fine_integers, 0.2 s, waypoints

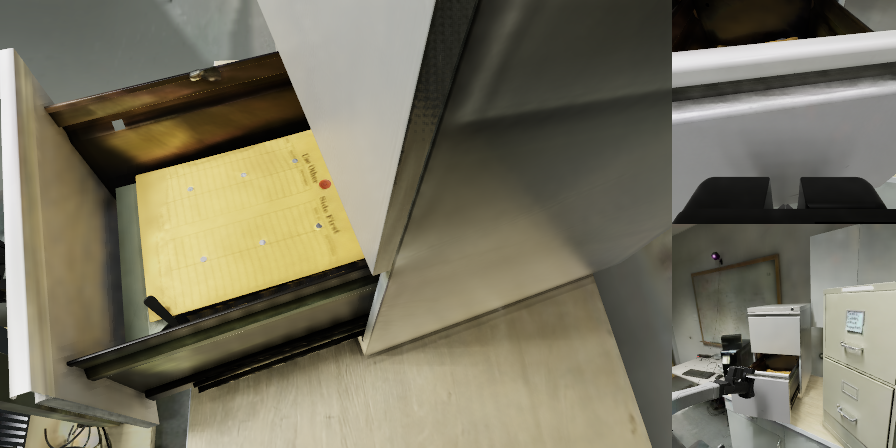R 380 28 228, 87 8 -48, 8 -100 -2, 0. Camera 710 -212 713, 5 46 -89, 100 -9 1
38016,2791,22850,-26503,-963,-15681,0

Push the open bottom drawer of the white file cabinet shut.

41742,4308,23583,-23738,-1993,-18420,0
